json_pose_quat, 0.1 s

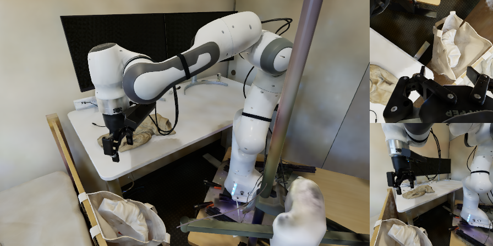R 359 346 168, -1 -1 -100, -15 99 -1, 88. Camera -54 761 609, 35 -79 -51, -91 -41 0
{"arm": {"position": [0.359, 0.346, 0.168], "rotation": [0.005, 0.076, -0.997, 0.005], "gripper": 0.088}}

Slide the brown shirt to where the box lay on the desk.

{"arm": {"position": [0.375, 0.263, 0.169], "rotation": [0.003, -0.010, -1.000, 0.001]}}
